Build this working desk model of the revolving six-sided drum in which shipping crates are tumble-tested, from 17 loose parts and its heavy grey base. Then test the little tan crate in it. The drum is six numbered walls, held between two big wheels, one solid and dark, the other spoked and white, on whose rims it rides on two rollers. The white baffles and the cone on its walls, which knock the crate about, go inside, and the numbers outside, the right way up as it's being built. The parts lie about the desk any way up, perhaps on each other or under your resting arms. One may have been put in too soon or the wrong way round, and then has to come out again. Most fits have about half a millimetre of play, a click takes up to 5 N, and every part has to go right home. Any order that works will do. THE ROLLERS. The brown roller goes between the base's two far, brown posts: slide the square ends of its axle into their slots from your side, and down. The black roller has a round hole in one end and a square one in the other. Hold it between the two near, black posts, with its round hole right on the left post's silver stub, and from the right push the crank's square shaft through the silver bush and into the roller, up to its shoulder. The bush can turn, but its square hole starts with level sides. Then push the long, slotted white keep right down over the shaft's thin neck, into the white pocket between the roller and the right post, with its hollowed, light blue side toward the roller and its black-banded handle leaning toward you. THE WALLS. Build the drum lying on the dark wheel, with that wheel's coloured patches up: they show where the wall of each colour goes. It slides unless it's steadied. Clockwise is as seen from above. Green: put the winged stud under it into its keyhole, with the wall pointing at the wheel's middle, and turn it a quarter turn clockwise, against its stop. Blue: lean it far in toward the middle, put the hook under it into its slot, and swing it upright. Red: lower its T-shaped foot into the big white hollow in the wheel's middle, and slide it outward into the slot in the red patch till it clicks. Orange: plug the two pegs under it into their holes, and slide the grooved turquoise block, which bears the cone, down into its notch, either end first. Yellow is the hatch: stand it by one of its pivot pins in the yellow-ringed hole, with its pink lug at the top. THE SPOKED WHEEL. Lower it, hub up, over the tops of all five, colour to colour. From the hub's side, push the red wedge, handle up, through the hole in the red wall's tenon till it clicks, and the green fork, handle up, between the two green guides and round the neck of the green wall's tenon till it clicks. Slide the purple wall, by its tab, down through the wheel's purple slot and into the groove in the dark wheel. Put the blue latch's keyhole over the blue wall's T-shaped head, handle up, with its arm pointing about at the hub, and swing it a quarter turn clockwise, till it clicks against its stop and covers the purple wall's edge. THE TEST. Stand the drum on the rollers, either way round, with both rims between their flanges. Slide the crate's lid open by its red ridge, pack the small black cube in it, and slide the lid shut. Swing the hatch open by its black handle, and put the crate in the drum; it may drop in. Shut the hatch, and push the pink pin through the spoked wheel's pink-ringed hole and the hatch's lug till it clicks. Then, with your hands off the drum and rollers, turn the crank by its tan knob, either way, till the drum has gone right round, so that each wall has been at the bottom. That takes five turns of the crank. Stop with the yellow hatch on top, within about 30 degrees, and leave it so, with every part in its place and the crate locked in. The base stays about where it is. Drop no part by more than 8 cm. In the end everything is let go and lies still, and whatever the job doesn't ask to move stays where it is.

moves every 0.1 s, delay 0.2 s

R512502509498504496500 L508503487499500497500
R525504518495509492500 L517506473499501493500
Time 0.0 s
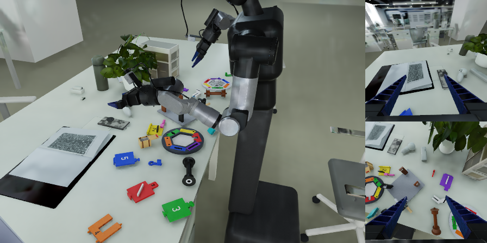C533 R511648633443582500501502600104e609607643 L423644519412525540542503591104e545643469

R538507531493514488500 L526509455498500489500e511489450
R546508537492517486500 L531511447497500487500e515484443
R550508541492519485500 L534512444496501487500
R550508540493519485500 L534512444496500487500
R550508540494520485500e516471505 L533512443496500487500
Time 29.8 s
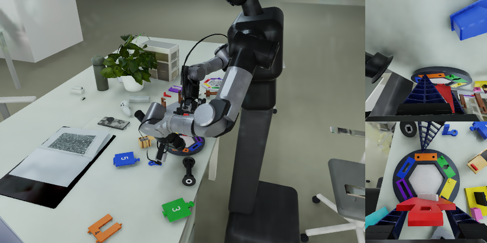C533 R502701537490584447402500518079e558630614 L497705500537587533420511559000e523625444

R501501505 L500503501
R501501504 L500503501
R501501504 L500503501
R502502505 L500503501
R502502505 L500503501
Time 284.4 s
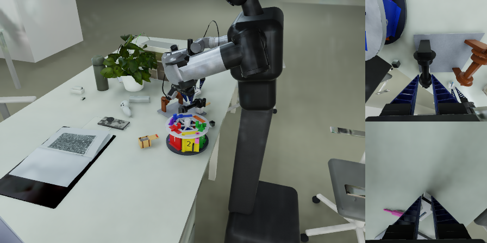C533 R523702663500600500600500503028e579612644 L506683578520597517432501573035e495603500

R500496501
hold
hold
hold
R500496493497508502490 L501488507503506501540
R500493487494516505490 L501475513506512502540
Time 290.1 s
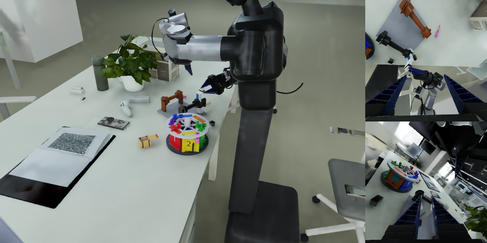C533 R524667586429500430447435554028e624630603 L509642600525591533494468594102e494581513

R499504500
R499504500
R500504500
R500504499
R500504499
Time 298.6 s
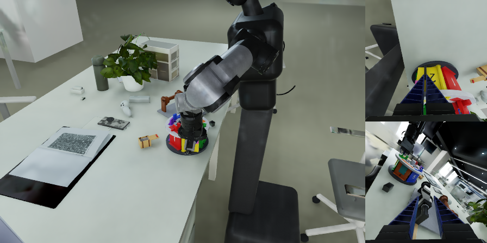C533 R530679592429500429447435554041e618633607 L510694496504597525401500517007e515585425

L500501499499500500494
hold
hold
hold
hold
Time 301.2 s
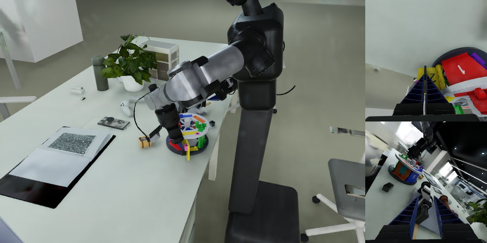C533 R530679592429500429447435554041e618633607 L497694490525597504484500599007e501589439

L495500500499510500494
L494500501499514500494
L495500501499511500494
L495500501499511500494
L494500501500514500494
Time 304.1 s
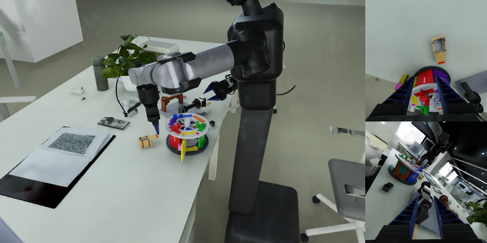C533 R530679592429500429447435554041e618633607 L464686513506600499473502596057e491590461

L482519510500490503500
L491508503500495502500
L498503501
hold
hold
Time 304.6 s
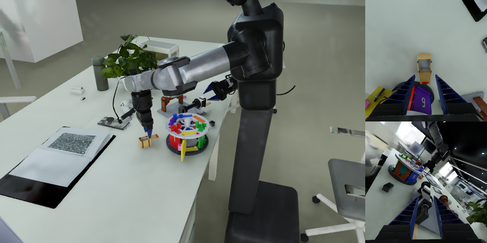C533 R530679592429500429447435554041e618633607 L455695519500600500458500591057e490598473

L501512499
L501524499
L503527498
L501522498
L500513499
L500505499499500500468
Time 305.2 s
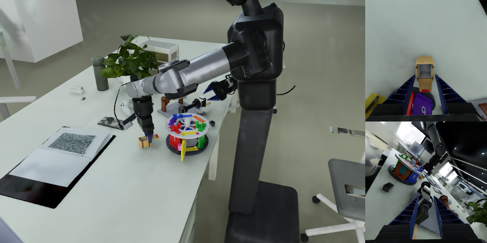C533 R530679592429500429447435554041e618633607 L456704519500600500458500591057e491601475

L499501500499500500468
L500500500500500500480
L499500500500500500486
L500500500500500500486
L500500501500500500486
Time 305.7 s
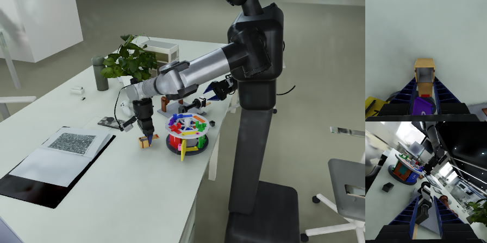C533 R530679592429500429447435554041e618633607 L456705519500600500458500591040e492602476

L500485501
L500470500
L498477502
L500492503
hold
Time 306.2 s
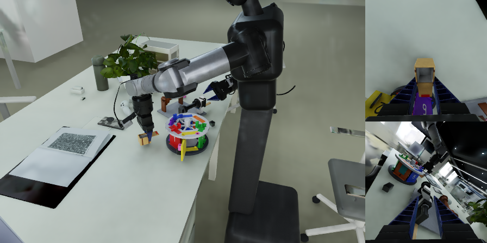C533 R530679592429500429447435554041e618633607 L455698518500600500457500591040e491599474

hold
hold
hold
L500500490500491500490
L501500480500483500490
L502500467500475500490
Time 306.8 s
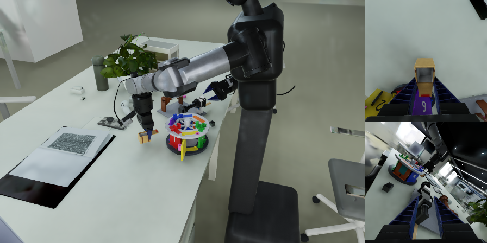C533 R530679592429500429447435554041e618633607 L456698518500600500453500588040e491598470

L504499462500469500490
L504500458500468500490
L505500460500469500490
L504500460500468500490
L504500460500467500490
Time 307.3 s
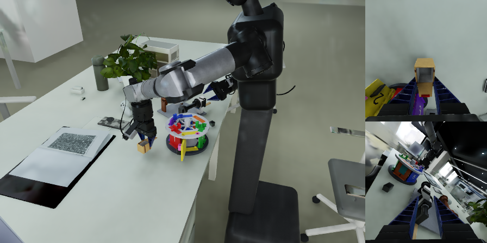C533 R530679592429500429447435554041e618633607 L457698496500600499411500545040e495595453

L505500460500467500490
L505500460500468500490
L504500460500468500490
L504500459500467500490
L504499459500467500490
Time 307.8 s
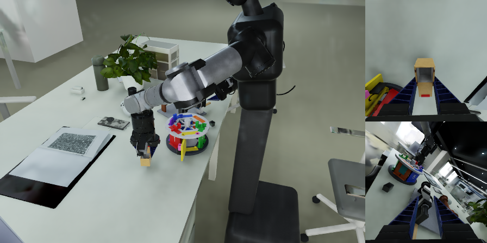C533 R530679592429500429447435554041e618633607 L459698477500600499400500491040e501590440

L504499459500468500490
L503500459500468500490
L503501458500467500490
L503501457499467500490
L503501457499467500490
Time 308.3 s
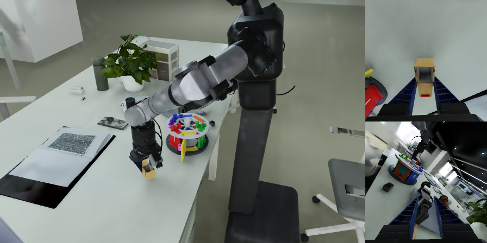C533 R530679592429500429447435554041e618633607 L462698454501600500428501431040e509586430

L502502458499467500490
L502502456499466500490
L502501457499466500490
L502501456499467501490
L502504457499467501490
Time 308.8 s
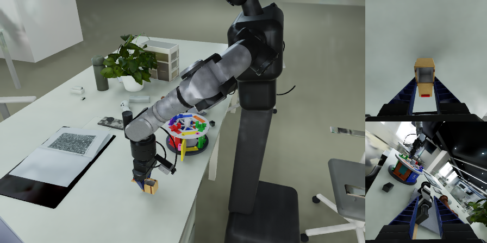C533 R530679592429500429447435554041e618633607 L463698435502600499475500403040e513584426

L503507455499467500490
L501509468499477500490
L501509480499486500490
L500505493500494500490
L500501497
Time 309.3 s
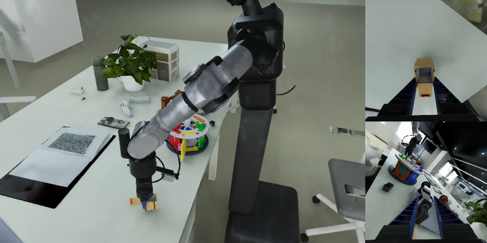C533 R530679592429500429447435554041e618633607 L464702418502600499522499402040e515586425

hold
hold
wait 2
L500504500501500500508
L500507500
L501509500
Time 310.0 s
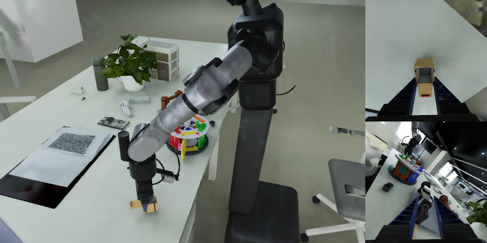C533 R530679592429500429447435554041e618633607 L464702417502600500523499403040e515588426

L500509500
L500506499501500500518
L500502498500500500518
L500500498500500500511
hold
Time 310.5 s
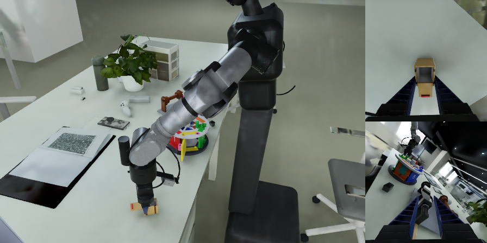C533 R530679592429500429447435554041e618633607 L464705417502600500523500403056e514591427

hold
hold
hold
L500480500
L500460500
L498470500
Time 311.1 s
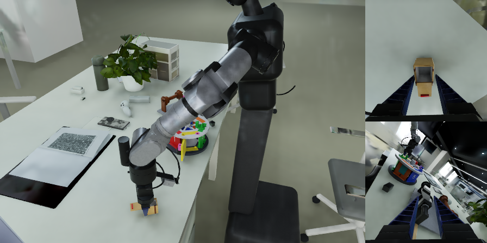C533 R530679592429500429447435554041e618633607 L465703417503600501523500403057e515589426

L499491504
L500500503
hold
hold
L501495501499508503500
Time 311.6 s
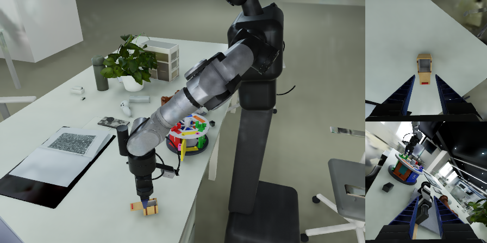C533 R530679592429500429447435554041e618633607 L464695417502600501523500403057e517580423

L502491501497517506500
L507487501496526509500
L510484503495531511500
L512485503493532510500
L513489505492532510500
L512496505491532510500
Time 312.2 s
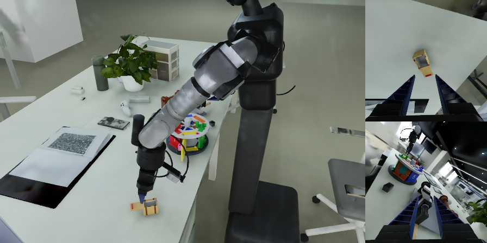C533 R530679592429500429447435554041e618633607 L465688417483598494477491403057e523570420

L512501502491527507500
L510502504494518504500
L507501501494514504500
L505501502493515504500
L507502504490522506500
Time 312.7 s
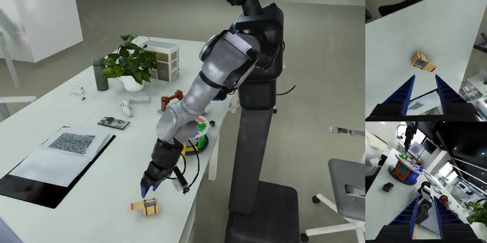C533 R530679592429500429447435554041e618633607 L469687418467594491442472424057e527563419

L508502503486527508500
L510502503482532510500
L510502505478536511500
L511502508477537511500
L512503508477533509500
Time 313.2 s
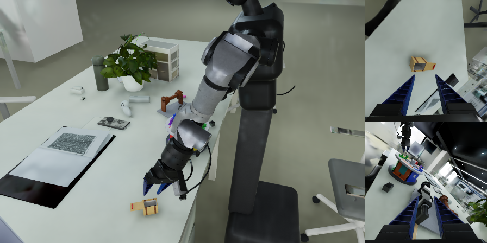C533 R530679592429500429447435554041e618633607 L471687417450586485422449464057e529565417

L513504504477526507500
L511503502477523507500
L511504502476523506500
L511504501474522506500
L510503501474521506500e512526496
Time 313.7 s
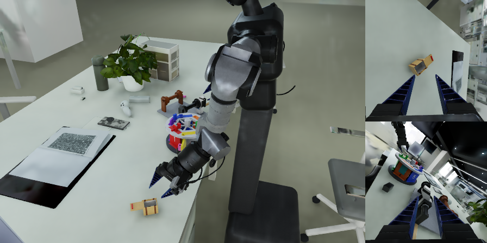C533 R530679592429500429447435554041e618633607 L475687420430569483430436532057e531574416

L510504501473519506500e514528497
L509504499471517507500
L509509501470516506500
L510514500470516505500
L509519500469515505500
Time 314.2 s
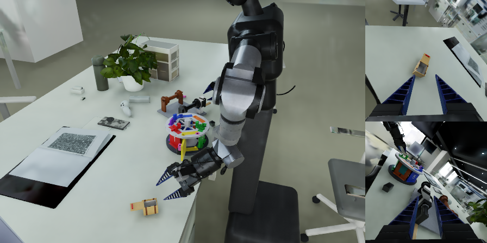C533 R530679592429500429447435554041e618633607 L478689421416549479457461581057e537590416

L508523499468513506500
L505519500478509504500
L503512499487505502500
L500504498493502501500
L500502500
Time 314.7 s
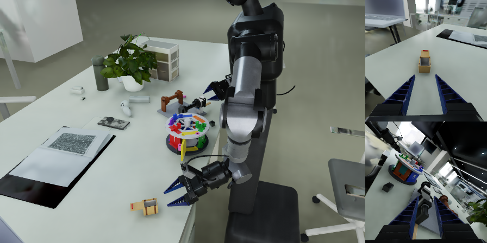C533 R530679592429500429447435554041e618633607 L482698422408533478476498597057e542607420

hold
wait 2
L489503496
L478507493
L475507493
L479506495
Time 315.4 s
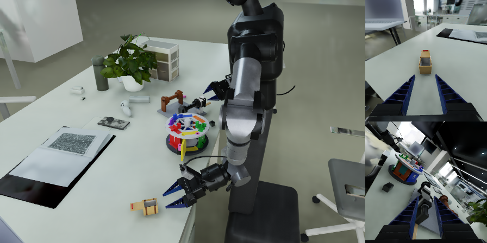C533 R530679592429500429447435554041e618633607 L477700420408533478477501597057e541610422

L488504497
L495501500500501501468
L499500501500501501468
L500500500500500500480
L501501500501500500486
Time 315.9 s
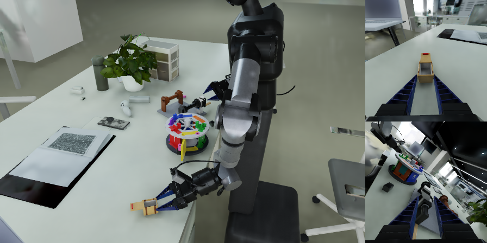C533 R530679592429500429447435554041e618633607 L472701419408532479478501597040e539611423

L500501500501500500486
L500501500500500500486
L501485500
L501470500
L500478500
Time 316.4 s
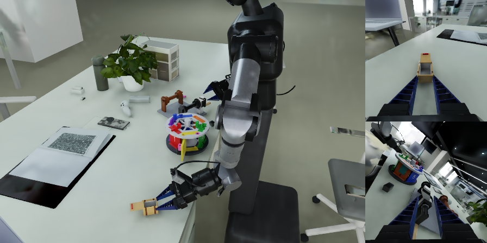C533 R530679592429500429447435554041e618633607 L472699419408532479478500597040e539610423

L500494502
hold
hold
hold
L502494515500504498490
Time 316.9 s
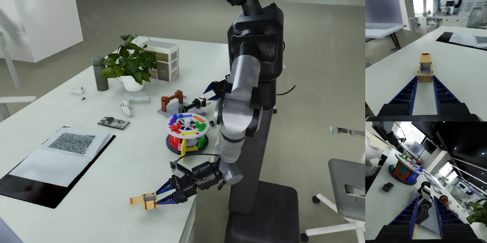C533 R530679592429500429447435554041e618633607 L472693420408533479478500598040e537602419

L504488531499509496490
L507481549499514495490
L507477560500517494490
L508475564500518494490
L508475564500518494490
L508475565500518495490
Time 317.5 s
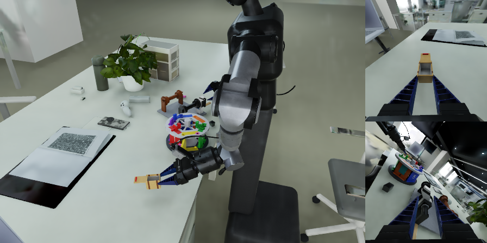C533 R530679592429500429447435554041e618633607 L475684443409540500503504600040e535594417

L508474565500518496490
L509474564501518496490
L508474563501518496490
L507473563500519497490
L506472564501519498490
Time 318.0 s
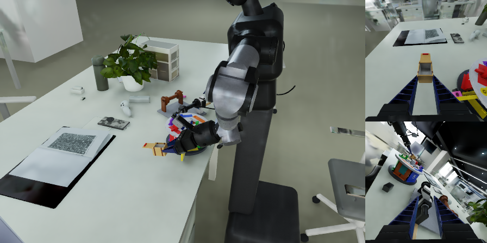C533 R530679592429500429447435554041e618633607 L479672475417548529535504593040e530584417

L500473565502520498490
L494474565502521499490
L492476566502521501490
L494479567502520501490
L504483568502519500490
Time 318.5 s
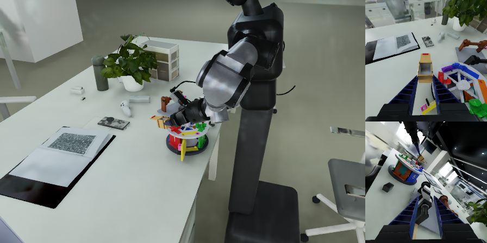C533 R530679592429500429447435554041e618633607 L480661507435551556567502575040e523580420

L511484567503518501490
L520493565504518501490
L525502562503518501490
L519510562503519501490e470526536
L511512564504520502490
